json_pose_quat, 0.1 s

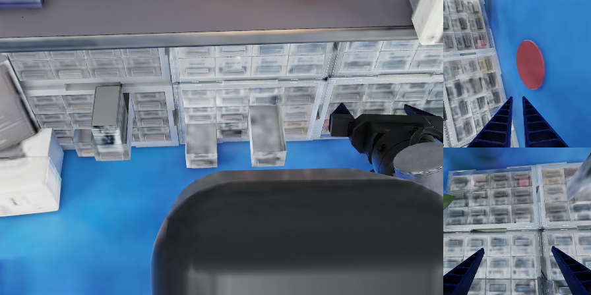R 508 -252 240, 83 -6 -56, 7 100 0, 103. L 392 -50 45, 78 -43 -46, -40 21 -89, 17. Camera -24 21 944, 55 -2 -83, -4 -100 0
{"right": {"position": [0.508, -0.252, 0.240], "rotation": [0.468, 0.030, 0.883, -0.018], "gripper": 0.103}, "left": {"position": [0.392, -0.050, 0.045], "rotation": [0.263, -0.437, 0.733, -0.450], "gripper": 0.017}}

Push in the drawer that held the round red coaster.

{"right": {"rotation": [0.468, 0.031, 0.883, -0.017]}, "left": {"position": [0.406, -0.056, 0.059], "rotation": [0.236, -0.482, 0.702, -0.468], "gripper": 0.000}}
